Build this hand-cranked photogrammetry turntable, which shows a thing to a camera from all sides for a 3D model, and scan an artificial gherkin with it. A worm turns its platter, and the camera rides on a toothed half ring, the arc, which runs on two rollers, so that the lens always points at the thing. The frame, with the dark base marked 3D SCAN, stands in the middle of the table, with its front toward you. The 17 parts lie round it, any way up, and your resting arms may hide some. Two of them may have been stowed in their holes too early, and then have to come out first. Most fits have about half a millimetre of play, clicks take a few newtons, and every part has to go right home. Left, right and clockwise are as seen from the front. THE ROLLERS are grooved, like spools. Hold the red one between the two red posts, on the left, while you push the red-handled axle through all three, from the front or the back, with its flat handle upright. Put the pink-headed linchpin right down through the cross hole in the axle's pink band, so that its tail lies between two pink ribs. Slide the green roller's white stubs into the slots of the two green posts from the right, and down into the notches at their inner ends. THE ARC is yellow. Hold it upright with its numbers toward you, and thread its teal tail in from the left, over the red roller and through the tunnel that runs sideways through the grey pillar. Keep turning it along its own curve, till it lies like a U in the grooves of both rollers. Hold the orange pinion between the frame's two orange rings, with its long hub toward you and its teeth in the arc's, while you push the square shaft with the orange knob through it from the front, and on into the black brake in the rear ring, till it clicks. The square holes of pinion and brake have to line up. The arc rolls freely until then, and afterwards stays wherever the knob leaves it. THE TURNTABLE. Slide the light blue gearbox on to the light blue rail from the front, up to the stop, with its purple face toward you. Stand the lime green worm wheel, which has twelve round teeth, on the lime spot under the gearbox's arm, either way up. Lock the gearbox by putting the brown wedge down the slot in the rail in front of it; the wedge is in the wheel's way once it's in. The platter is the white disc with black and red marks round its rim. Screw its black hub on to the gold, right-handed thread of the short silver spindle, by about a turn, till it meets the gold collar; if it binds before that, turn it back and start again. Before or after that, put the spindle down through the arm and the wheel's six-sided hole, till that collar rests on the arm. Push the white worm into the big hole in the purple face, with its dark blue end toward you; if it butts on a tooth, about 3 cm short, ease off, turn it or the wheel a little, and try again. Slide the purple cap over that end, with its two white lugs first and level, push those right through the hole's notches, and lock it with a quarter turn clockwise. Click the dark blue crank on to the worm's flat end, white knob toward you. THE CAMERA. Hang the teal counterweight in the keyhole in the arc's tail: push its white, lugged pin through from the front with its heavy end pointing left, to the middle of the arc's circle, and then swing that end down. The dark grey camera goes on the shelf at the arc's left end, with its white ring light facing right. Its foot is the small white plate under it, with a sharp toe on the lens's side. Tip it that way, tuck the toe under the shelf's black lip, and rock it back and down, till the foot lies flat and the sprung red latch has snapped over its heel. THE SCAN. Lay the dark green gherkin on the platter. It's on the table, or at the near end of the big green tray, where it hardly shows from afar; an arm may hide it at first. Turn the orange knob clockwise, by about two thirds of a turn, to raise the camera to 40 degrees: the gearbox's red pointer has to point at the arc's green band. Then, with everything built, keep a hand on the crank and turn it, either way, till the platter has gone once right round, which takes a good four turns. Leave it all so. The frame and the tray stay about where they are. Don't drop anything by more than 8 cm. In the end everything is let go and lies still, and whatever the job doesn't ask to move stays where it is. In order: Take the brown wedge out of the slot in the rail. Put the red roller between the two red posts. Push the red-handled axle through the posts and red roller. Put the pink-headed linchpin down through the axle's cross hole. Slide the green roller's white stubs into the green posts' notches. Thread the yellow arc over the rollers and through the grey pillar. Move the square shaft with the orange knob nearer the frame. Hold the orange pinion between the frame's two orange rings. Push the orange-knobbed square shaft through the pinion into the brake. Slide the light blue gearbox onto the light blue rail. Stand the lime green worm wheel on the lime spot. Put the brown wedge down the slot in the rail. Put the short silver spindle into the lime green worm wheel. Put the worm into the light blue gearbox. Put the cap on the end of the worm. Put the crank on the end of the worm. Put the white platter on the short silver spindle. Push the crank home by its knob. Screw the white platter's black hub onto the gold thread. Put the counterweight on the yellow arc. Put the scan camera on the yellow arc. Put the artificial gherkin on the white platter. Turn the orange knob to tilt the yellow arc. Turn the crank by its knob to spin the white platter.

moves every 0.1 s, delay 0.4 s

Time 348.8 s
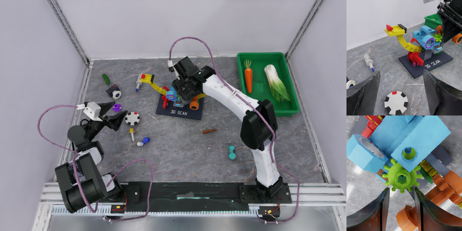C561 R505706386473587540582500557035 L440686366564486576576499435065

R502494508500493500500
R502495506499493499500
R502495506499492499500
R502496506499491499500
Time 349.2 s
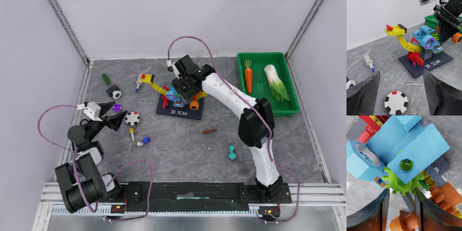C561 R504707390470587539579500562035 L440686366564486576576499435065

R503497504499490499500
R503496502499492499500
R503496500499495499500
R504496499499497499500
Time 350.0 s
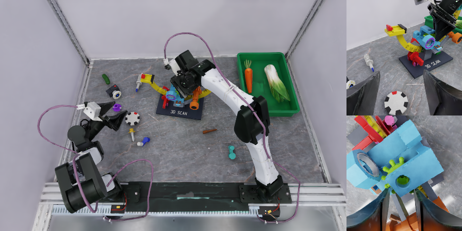C561 R503707393466587535570499571035 L440686366564486576576499435065

R503497499
R502499499
hold
hold
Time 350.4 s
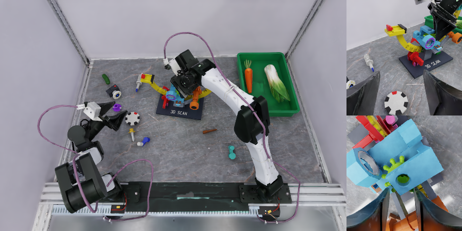C561 R504706393465587535570499572035 L440686366564486576576499435065

hold
R499499502
R499499503
R498499503
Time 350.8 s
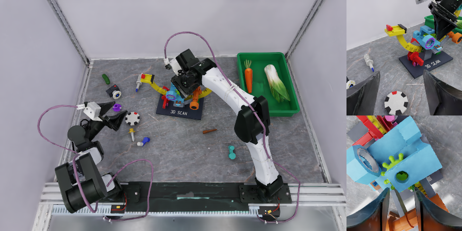C561 R504706393466588534569499572035 L440686366564486576576499435065

R498501503
R499503502
R499503501
R500502500
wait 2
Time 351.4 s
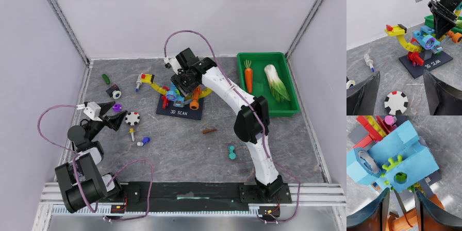C561 R504705394465587535570499572035 L440686366564486576576499435065

R501501499
R503500497
R505500495
R507500493
R509492492
R512482489
R514474487
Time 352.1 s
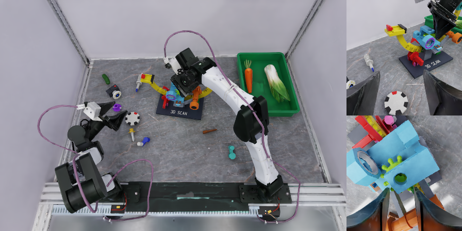C561 R504705394465587534569500572035 L440686366564486576576499435065

R515466486
R514468487
R510471492
R506477493
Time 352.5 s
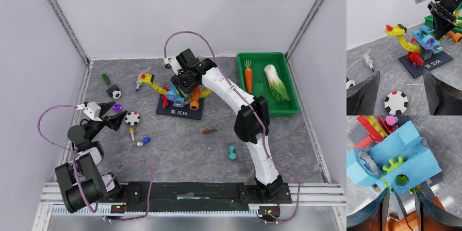C561 R504705393464587534569500573035 L440686366564486576576499435065

R504480495
R503480497503501502500
R503479497504501502500
R502480498504501502500
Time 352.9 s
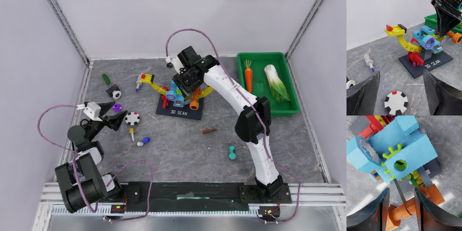C561 R506702391467589531569501572035 L440686366564486576576499435065

R501485499503501502500
R501495500
R500504500
R500508501
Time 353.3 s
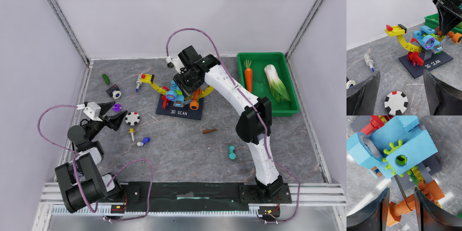C561 R507699390465588533569500572035 L440686366564486576576499435065

R500508501
R500508501
R500508500
R500508500
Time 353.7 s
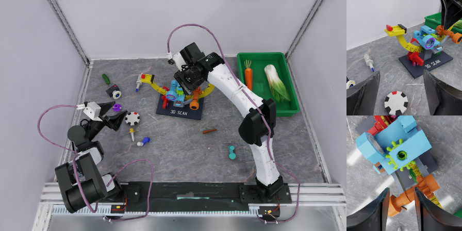C561 R507695390464587535570500572035 L440686366564486576576499435065

R500508500
R499507500
R500507500
R499507500
R500507500
R499505501
R499502501
hold
R499497501
R499497501
R499497501
